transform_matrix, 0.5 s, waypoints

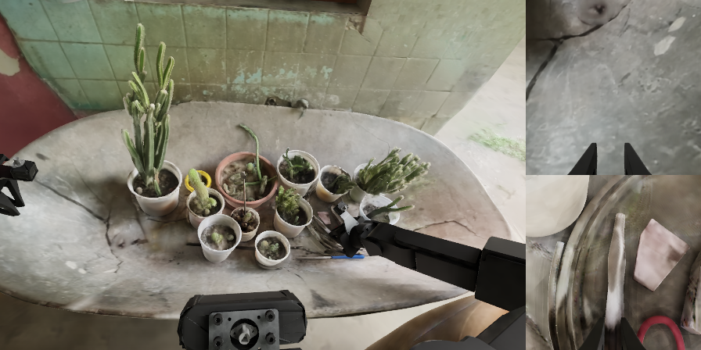R 405 -293 19, 51 34 -79, 61 -79 5, 10. L 368 416 251, 0 -18 -98, -100 -2 0, 17. Camera 46 8 720, 64 -12 -76, -9 -99 8
right matrix: 0.605 0.612 0.510 0.405 0.508 -0.790 0.344 -0.293 0.613 0.052 -0.788 0.019; gripper: 0.010
left matrix: 0.022 -1.000 0.005 0.368 -0.983 -0.022 -0.182 0.416 0.182 -0.001 -0.983 0.251; gripper: 0.017

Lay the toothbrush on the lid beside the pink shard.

right matrix: 0.604 0.613 0.509 0.405 0.512 -0.788 0.342 -0.292 0.611 0.054 -0.790 0.020; gripper: 0.025
left matrix: 0.019 -1.000 0.006 0.368 -0.983 -0.020 -0.182 0.416 0.182 -0.003 -0.983 0.252; gripper: 0.018
